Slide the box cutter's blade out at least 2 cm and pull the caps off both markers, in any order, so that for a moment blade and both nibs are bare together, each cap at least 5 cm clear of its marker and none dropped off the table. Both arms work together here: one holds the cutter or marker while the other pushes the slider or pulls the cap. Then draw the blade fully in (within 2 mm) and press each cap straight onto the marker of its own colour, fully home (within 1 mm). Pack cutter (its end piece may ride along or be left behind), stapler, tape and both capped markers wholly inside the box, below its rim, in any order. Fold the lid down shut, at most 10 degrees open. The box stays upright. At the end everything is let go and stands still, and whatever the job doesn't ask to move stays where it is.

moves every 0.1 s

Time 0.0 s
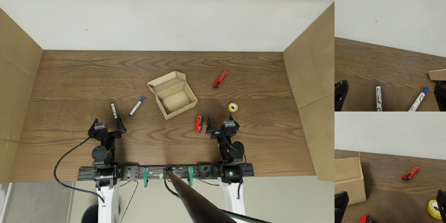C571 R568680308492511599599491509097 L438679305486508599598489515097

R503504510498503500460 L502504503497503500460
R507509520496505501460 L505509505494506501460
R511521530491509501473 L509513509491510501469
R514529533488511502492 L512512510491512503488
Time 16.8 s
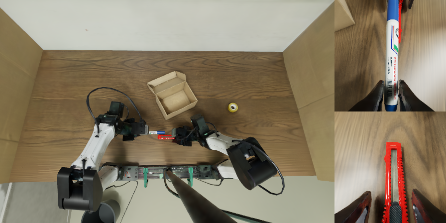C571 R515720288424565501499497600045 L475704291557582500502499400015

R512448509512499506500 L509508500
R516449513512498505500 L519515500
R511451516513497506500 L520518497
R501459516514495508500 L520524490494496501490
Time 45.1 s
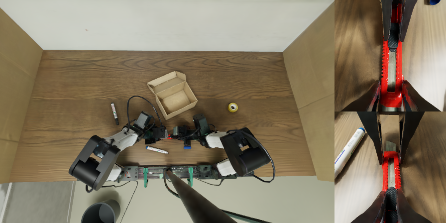C571 R513721290415552499500501600012 L500724289563578499502498400023

R493497498 L507495498500502496490
R495499498500498500490 L504497499500501498490
R496500499500499499490 L502499499500500499490
R497501499 L501500499
R497501500 L500501499500499500490
R498501500 L499502500
R498501500 L499502500
R498501500
R497501500
R497501500
R498501500
R498501500
R497501500
R497501500
R498501500
R498501500
R498501500
R497501500
R497501500
R499501499 L501499499500500499490
L504497498500501498490
R496499498500498500490 L505496498500501497490
R493497498 L506495498500501496490
R492496499500497501490 L507495498500502496490
R493497498 L507495498500502496490
R493496499 L507495498500501496490
R494498499500498500490 L504497498500501498490
R495499500501499500490 L502499499500500499490
R496500500 L501500499
R497501499500499499490 L500501499500499500490
R497501500 L499502499
R497501500 L499502499
R497501500 L499502499
R497501500 L499502499
R497501500 L499502499
R497501500 L499502499
R497501500 L499502499
R497501500 L499502499
R497501500 L499502499
R497501500 L499502499
R497501500 L499502499
R497501500 L499502499
R497501500 L499502499
R497501500 L499502499
R498501499 L501499499500500499490
R499501498 L504497498500501498490
R496499498500498500490 L505496498500501497490
R493497498 L506495498500501496490
R492496498500497501490 L507495498500502496490
R493497498 L507495498500502496490
R493497498 L507495498500501496490
R494498499500498500490 L504497498500501498490
R496500499 L502499499500500499490
R496500499500499499490 L501499499
R496501499 L500500499500499500490
R497501500 L499501500
R497501500
R497501500
R497501500
R497501500
R497501500
R497501500
R497501500
R497501500
R497501500
R497501500
R497501500
R497501500
R497501500
R499501500500500499514 L499501500500499500524
R500501500500500499505 L500500500501499500524
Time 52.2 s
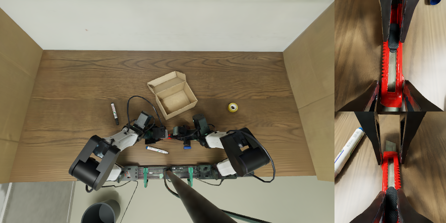C571 R513721290415553500501500600017 L500724290563578500502498400036

L500500499500499500520
R499500496499498500495 L499500497
R499487497505498502500 L499494498502500498500
R499474497510497504500 L499487498505500497500
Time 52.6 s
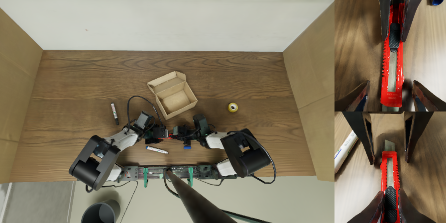C571 R514721290417555503503499600016 L500724290563578501503499400046

R507458497509497505500 L495476500509497495500
R512443498508495507500 L493465503512494492500
R503446503510493511500 L484468509509487492500
R490455509513490513500 L475478511503481494500
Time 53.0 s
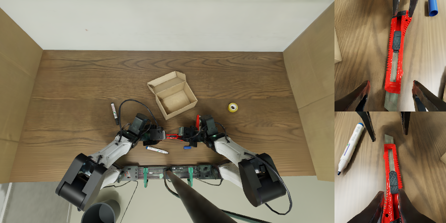C571 R521715289421560507508499600016 L499717290566574512507509401046

R485467504509489513500 L467488512499476496500
R485471500506490513500 L467490512498474496500
R485471500506491513500 L469490512498474496500
R485472500505491513500 L470491512497473496500
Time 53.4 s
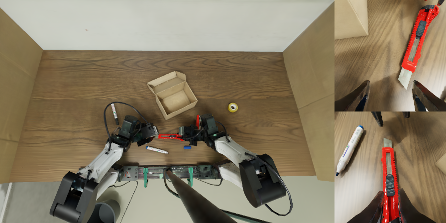C571 R521713290420559508506495600016 L488715293562573528533507406046

R487474499504492512500 L471493512498473496500
R489479497503493510500 L472494511498473496500
R492485495501495508500 L473496511498472496500
R494491495499496506500 L473496511498472496500
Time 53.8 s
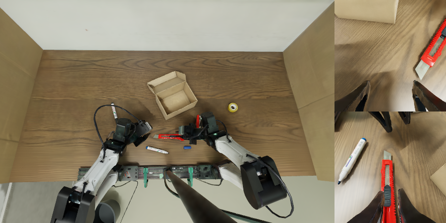C571 R518708290415553506501491600016 L479714297553573543560504420046

R496495496499497504500 L473497511498471496500
R498497498 L473496512499471496500
L474496512499471496500
L473496513500470496500
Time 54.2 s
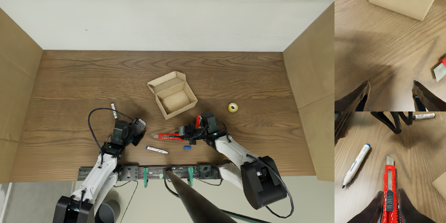C571 R517706289413550503499491600016 L472714299541573554579501439046

L473496513500470496500
R501502501 L472496513500469496500
R501502501 L471496513501469496500
R500502500 L470496513502470496500
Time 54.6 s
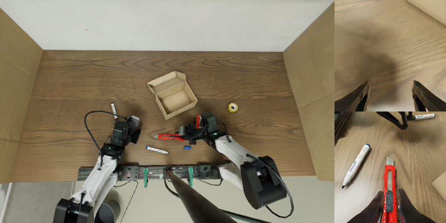C571 R517706290413550503499491600016 L466714302527574561592499461046

L469496512502470497500
L468496512502470497500
L465496513502469497500
L463496514503469497500
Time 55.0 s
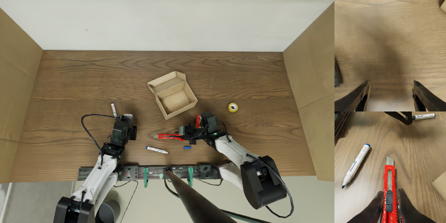C571 R517706290413550503499491600016 L457715305509574566600497491046

L460494515503470497500
L460491516504473497500
L466489516504478498500
L473485517506483499500
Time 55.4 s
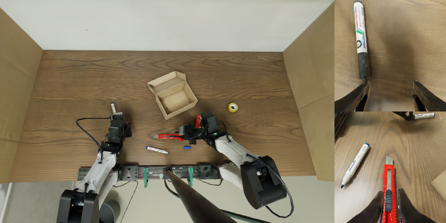C571 R518706290414550504499491600016 L447717306494576565599496515046

L477483519507487499500
L479481519507489499500
L482482517506491499500
L485482516506492499500
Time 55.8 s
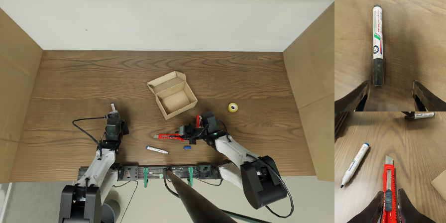C571 R518706290414550504499491600016 L442717308487576564597495526046

L487483516507493500500
L487483516507493500500
L486483515506493500500
L486483515506493500500
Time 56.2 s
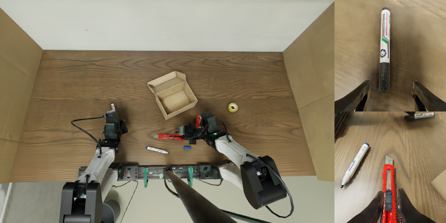C571 R518706290414550504500491600016 L439717309483576563595495531046

L489482515506495500500
L492483514506497500500
L494483513506498500500
L495483512506498500500
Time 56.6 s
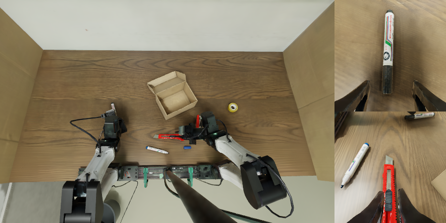C571 R518706290414550504500491600016 L438717309482575563594495533046

L495483512506498500500
L495483512506498500500
L496486510505498500500
L497490507504499500500
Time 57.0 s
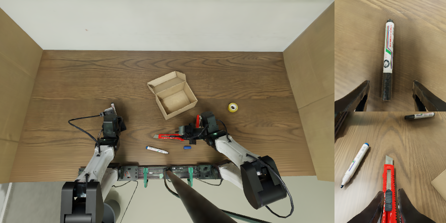C571 R518706290414550504500491600016 L437714312481573565594494534046

L498494504
L499496502
L500498501
hold
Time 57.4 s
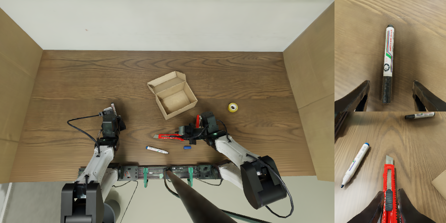C571 R518707290414550504500492600016 L436713312480572566593493535046

hold
hold
L498508499496502501500
L496515498493503501500
L498516498493504501500
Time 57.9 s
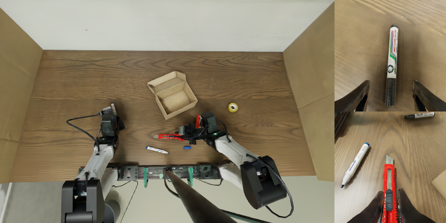C571 R518707290414550504500492600016 L435715312479574564593495536046

L501518497491504501500
L503518498491504500500
L503518498491503500500
L503514497493503500500
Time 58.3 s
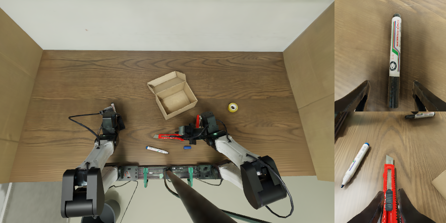C571 R518707290414550504500492600016 L434719312479578559593498535046

L503512497494503500500
L503512497494503500500
L503515497493503499500
L503515497493503499500
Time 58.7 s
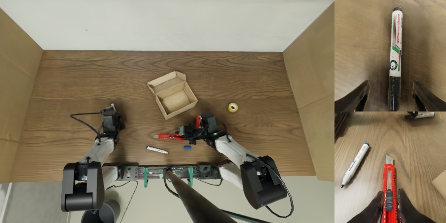C571 R518707290414550504500492600016 L434721312480580556594499535046

L503515497493502499500
L503512497495502500500
L503509496496502500500
L504507496497502500500
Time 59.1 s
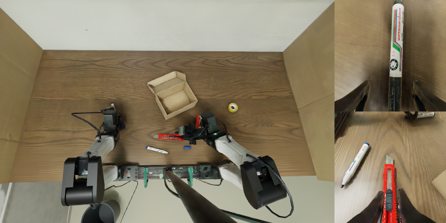C571 R518707290414550504500492600016 L434723312480582554594500535046

L504506496497503499500
L504506496497503499500
L504506496497503499500
L503506496497502500500
L502505497
L502503498
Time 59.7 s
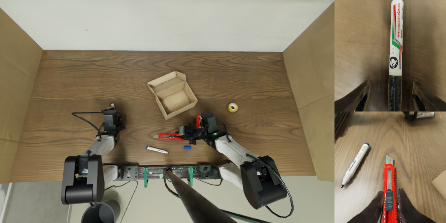C571 R518707290414550504500492600016 L435724312481583552594500534046

L502502498
L501501499
hold
R496495504502501493529 L500501499500500500460
R492491508505503486529 L500500500500500500460
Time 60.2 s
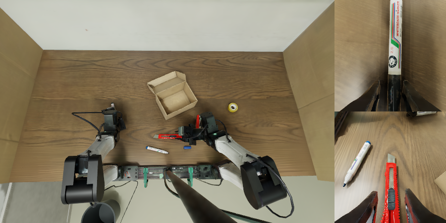C571 R517707288416554502499493600037 L435724312481583552594500533020

R492488512507503488514 L499500499500500500477
R496487517508504493500 L499500500500500500486
R500494512504504496500 L500500500500500500486
R500494508502502498500 L500500500500500500486
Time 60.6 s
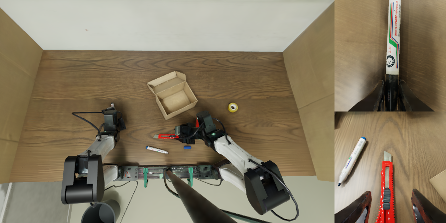C571 R516706290420560506500489599044 L435724312481583552594500533015

R498493507 L500493500503500500490
R498492506 L500486500507500500490
R498493505 L508477498510505501490
R498495502 L515475492511511501490
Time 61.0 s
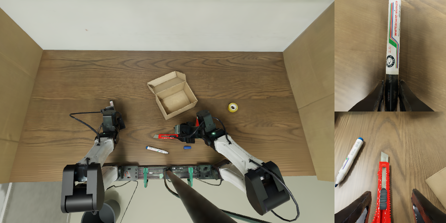C571 R516705292421560508500488599044 L435718313482579559595498531015

R499497501 L524486485505517502490
L531496483499522502490
L534502482496525503490
L534503482497526503490
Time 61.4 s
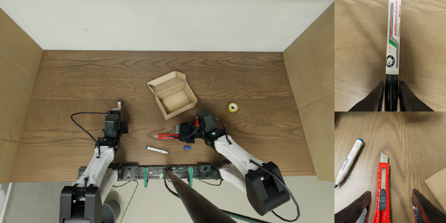C571 R516705292421560508500487599044 L444715309493578562599500510015

L533502482498526502490
L532503482497526502490
L530503482497527502490
L530503482498527501490
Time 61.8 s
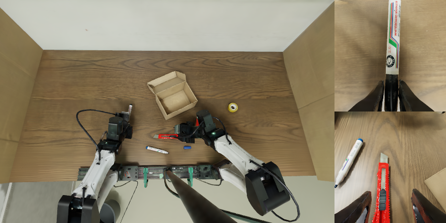C571 R516705292421560508500487599044 L453715304508580559599502484015

L529501483499528501490
L529501483499528500490
L528501482498528500490
L529499483499529500490
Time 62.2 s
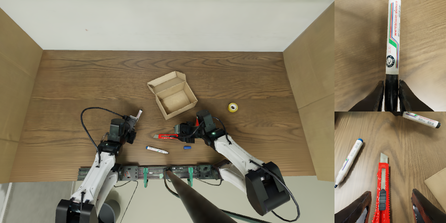C571 R516705292421560508500487599044 L460715299520583553592502462015

L529496486500529499490
L529493489501529498490
L530491491501529498490
L531490492502529498490
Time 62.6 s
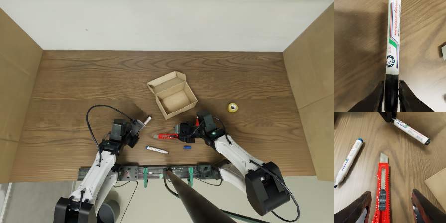C571 R516705292421560508500487599044 L467716294533585542578500438015

L531491493502529498490
L530491494502528498490
L531491495501528498490
L531491495502528497490
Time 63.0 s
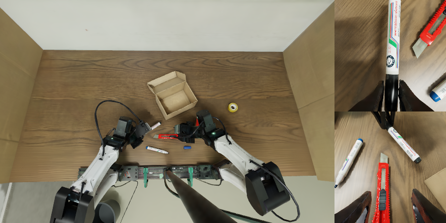C571 R516705292421560508500487599044 L476715291544585528555499417015

L532492497502528497490
L532493497502528497490
L532493499502527496490
L529492500502524496490
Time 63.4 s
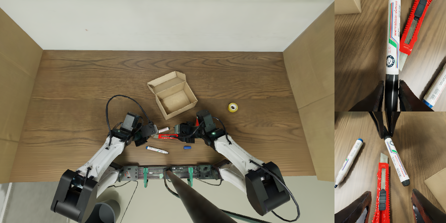C571 R516705292421560508500487599044 L485715291550585514531498405015

L525492500502520496490
L518493500502514496490
L515494499501512496490
L514495499500511496490
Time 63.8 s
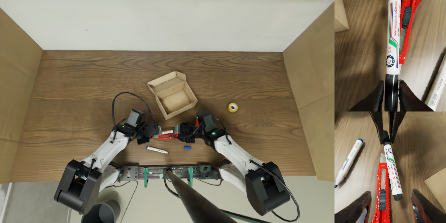C571 R516705292421560508500487599044 L489715291552585508517498402015

L516494500501511496490
L516494500501511496490
L515494499501510496490
L515494499500510497490
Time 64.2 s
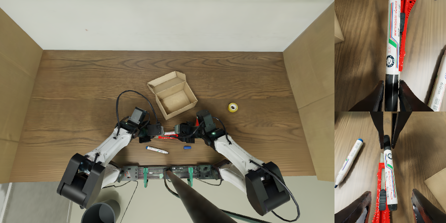C571 R516704292421560508500487599044 L492715291553585503508498400015

L512494499500507497490
L509494500500505497490
L507495499500503497490
L506495500500502497490
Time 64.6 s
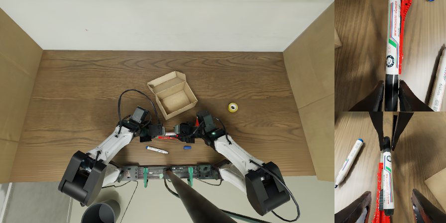C571 R516704292421560508500487599044 L493714291553585501504498400015

L506495500500502497490
L506495500500502497490
L505496499500502497490
L503498499
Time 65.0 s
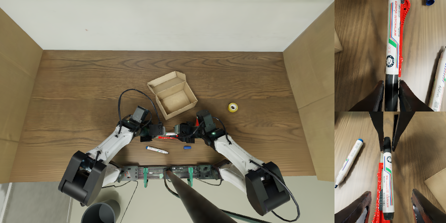C571 R516704292421560508500487599044 L494713291555584500503499400015

L502499499
hold
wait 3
R500507499498500499500
R501513498496499498500
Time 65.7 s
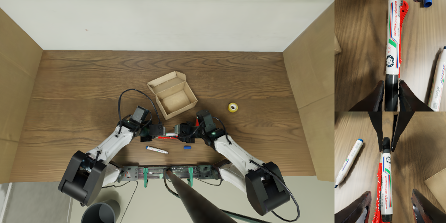C571 R516705292421561507500488599044 L495713291556583500502498400015

R501513498496500498500
R501514498495500498500
R500513499495500498500
R500515499494500497500
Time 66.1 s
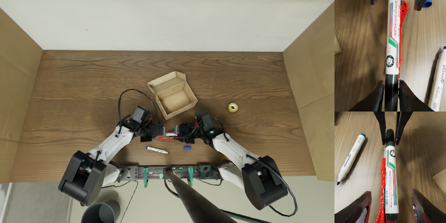C571 R516708291422563504500493600044 L495713291556583500502498400015

R500510500496500498500
R500509501497500499500
R500510501496500498500
R500512500495500498500
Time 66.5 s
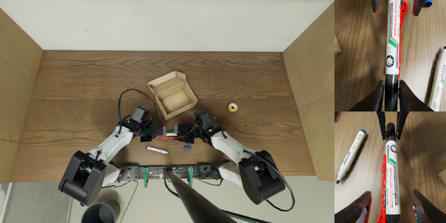C571 R516711291423564501499498600044 L495713291556583500502498400015

R500512501496500498500
R501510499497500498500
R500507500
R500504501
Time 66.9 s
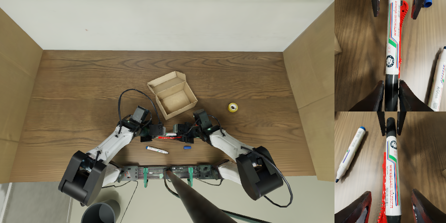C571 R516713291424565499499500600044 L495713291556583500502498400015

R500504501
R501504500
R501505500
R501504500
R501503500
hold
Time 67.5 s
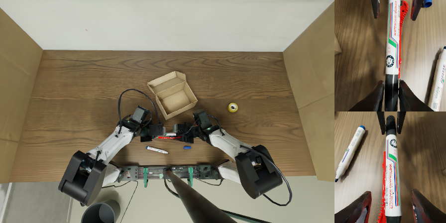C571 R516713291424565499499501600044 L495713291556583500502498400015

hold
R501501499500500500460
R501501499499500500460
R501501499499500500479
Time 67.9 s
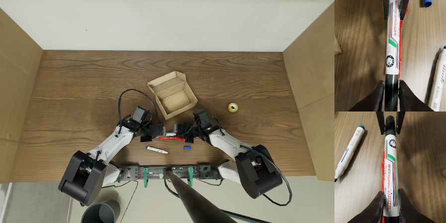C571 R516713291424565499499500600016 L495713291556583500502498400015

R500501498499500500485
R500501498499500500485
R500501498499500500485
R503504500499501498490 L496503501500498502490
R506506501499502497490 L492506502500497504490
R507508501499503496490 L490507503500497506490
R508509501499503495490 L487509503500496507490
R510511502499504494490 L486510503501496508490
R512512502500505493490 L484511503501495509490
R512512503500505493490 L483512503501495509490
R513513502499505493490 L481512504501495510490
R514512502499505493490 L481512503500495509490
R515511501499504494490 L480511502500495509490
R519508501499503495490 L477508501500497507490
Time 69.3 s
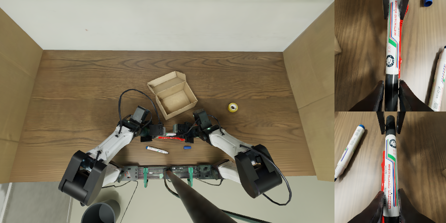C571 R516714291424565499499500600016 L495713291556583500501498400015

R522505500500502497490 L474505501500498505490
R525503501500502498490 L471503502501498503490
R521501501502500499490 L475501500501499501490
R515498499503498501490 L484498496
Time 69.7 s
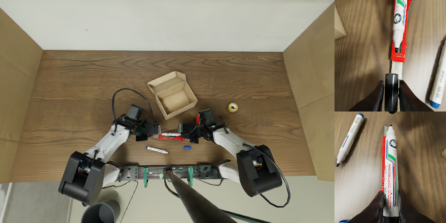C571 R523715291426567499502504600016 L488714292553585501505498400015

R508495499504497502490 L490498493500503498490
R506494500503497503490 L491498493500503497490
R506493500503498503490 L491498493500502497490
R507492501503499503490 L490498493500502497490
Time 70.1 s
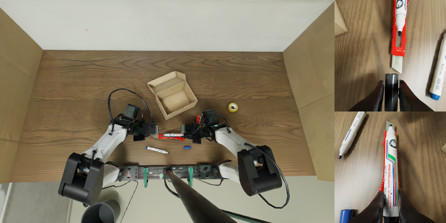C571 R526715291426567498500503600016 L486714292554584501503499400015

R506492502503499503490 L490498493499502497490
R504492502503499503490 L492499492
R501492503503499503490 L496499493
R499492503503499503490 L498499494
